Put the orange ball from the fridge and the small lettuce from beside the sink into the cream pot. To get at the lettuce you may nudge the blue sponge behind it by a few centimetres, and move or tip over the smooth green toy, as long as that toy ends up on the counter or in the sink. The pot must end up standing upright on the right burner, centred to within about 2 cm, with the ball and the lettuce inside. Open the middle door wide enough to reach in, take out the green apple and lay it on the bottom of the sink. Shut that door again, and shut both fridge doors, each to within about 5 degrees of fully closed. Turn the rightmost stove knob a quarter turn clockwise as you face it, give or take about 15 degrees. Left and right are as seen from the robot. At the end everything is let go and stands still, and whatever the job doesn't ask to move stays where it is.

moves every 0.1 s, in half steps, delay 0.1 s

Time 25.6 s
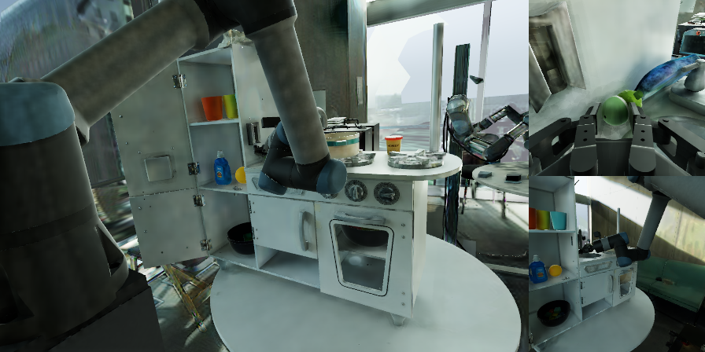C513 R499539500477532592597508521033

R498506500
R498506500
R497498493
R497490487500498498490
R494490480505494489490
R493492478511488480490
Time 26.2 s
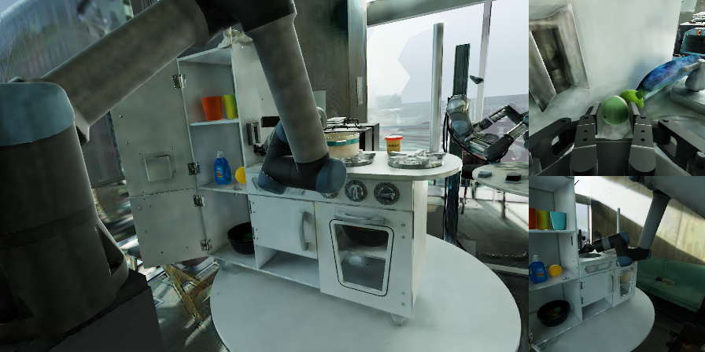C513 R499538499477532592597506523033

R488496471515484469490
R486498464517480463490
R487502466513482468490
R492504473511486478490
R495504485507494489490
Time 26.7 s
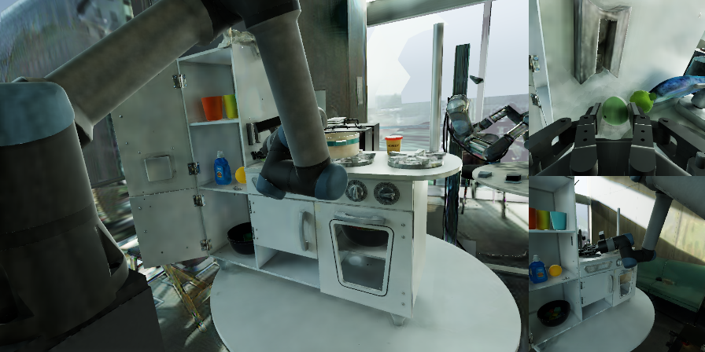C513 R495538492471528591592481535033

R498508489503498495490
R499506494500500498517
R501504496500500500517
R501502496500502500517
R502502498500502500510
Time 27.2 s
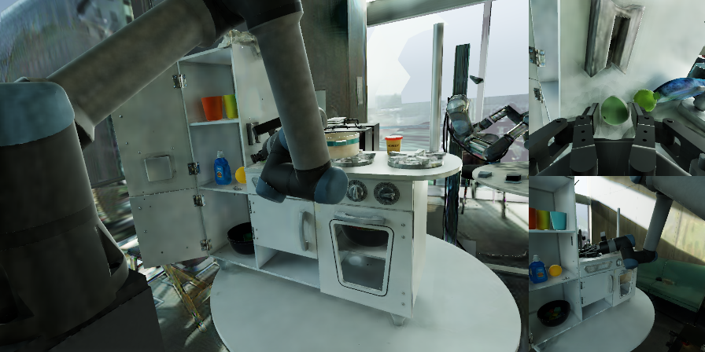C513 R495539491471528592591479535050

hold
hold
hold
hold
hold
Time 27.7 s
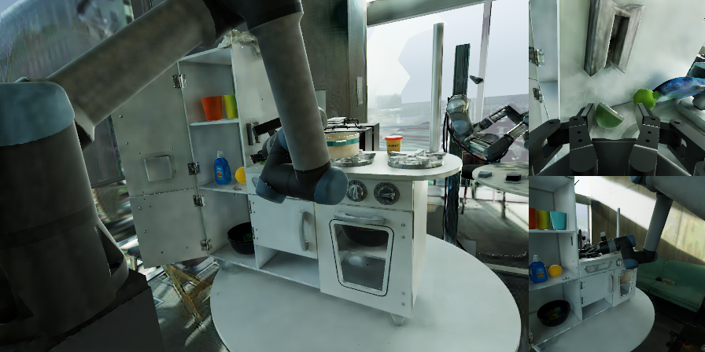C513 R495539491471528592591478535049

R502494490498498502500
R504486482495498503500
R510476474489496504500
R514468473485496505500
R520466484477490503500
R524466495473486500500
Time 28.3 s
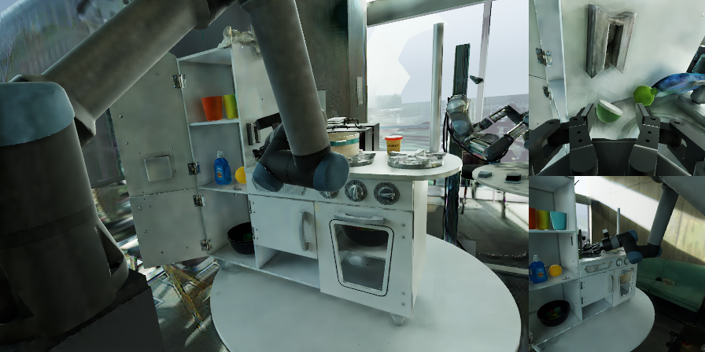C513 R497536486467536587591486540049

R527470508472480498500
R530470513472478498500
R534478530473474494500
R535484543475470492500
R535492555477468491500
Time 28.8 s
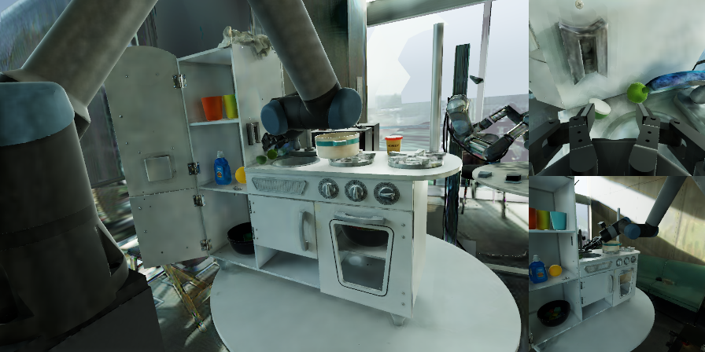C513 R505532491452557567580497560049

R532496557481466492500
R523500544485474493500
R515502532491482496500
R505500515494492499500
R500500508
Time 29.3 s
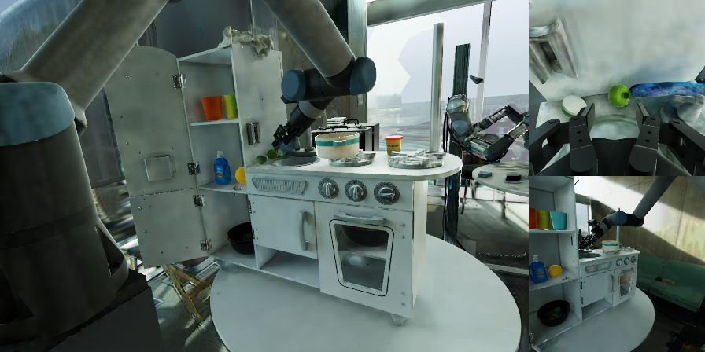C513 R510532499445564553570500572049

R496498501
R497498503
R497498503
hold
hold
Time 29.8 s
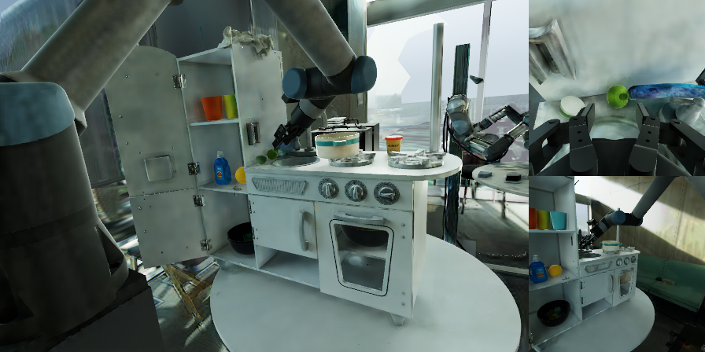C513 R510532499445564553569501572049

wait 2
R492508508
R484516515
R476528525
R473532529500502500500
R471536530
R471534530
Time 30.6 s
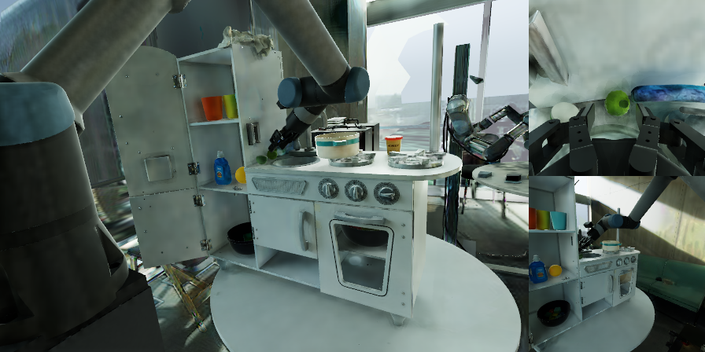C513 R505537504445565553570500572049

R473528519500494500500
R475520509502486500500
R482510498502480500500
R485504495500478500500
R493500494500486500460
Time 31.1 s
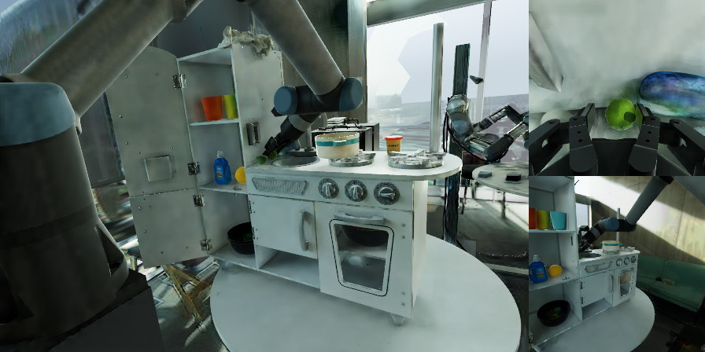C513 R500541506440564547562500579049

R495502497500494500460
R498502500500500502460
R500502500500500502466
R500504500500500502466
R500504500500500500466
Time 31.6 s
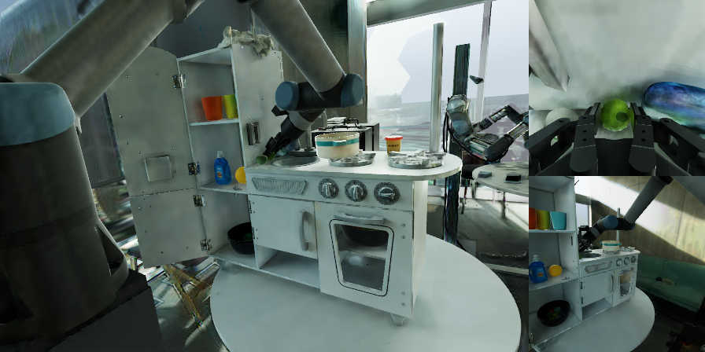C513 R499541506438564546559500580035

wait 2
R508492494
R515484487
R535462471498504500490
R548446462497508497490
R565428447490526491490
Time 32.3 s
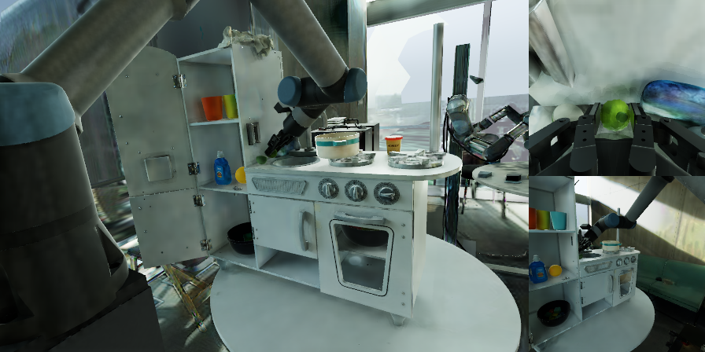C513 R504536502439565546561501579035

R571422438483542486490
R584414427478558481490
R590412422474562480490
R601426418471568481490
R609442416471572483490
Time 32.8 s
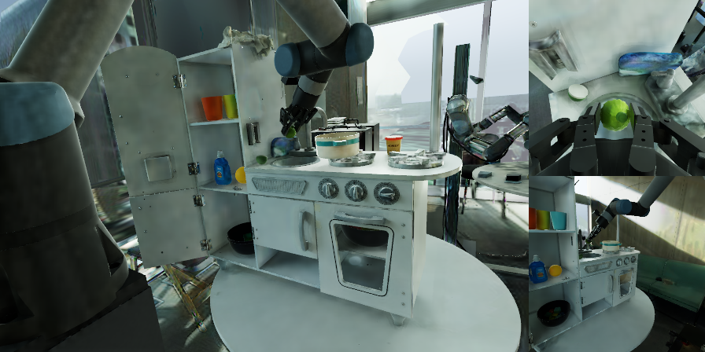C513 R522518486470580551588502548035

R613468417474570488490
R612484421477566493490
R597498436482554496490
R582500447484546496490
R555500463490530498490
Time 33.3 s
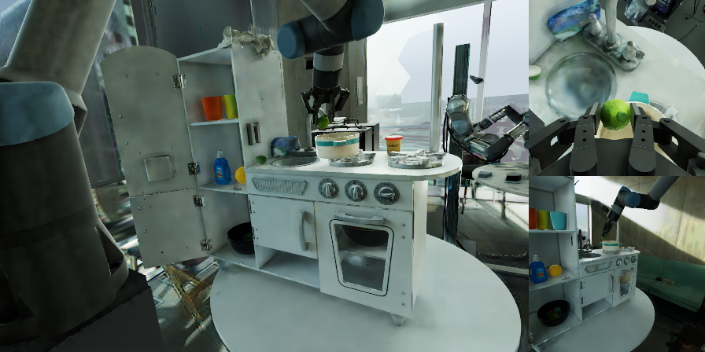C513 R545515470499590543600501502035

R541498472494522499490
R520498486498510500490
R512498492
R504498499
R504498499
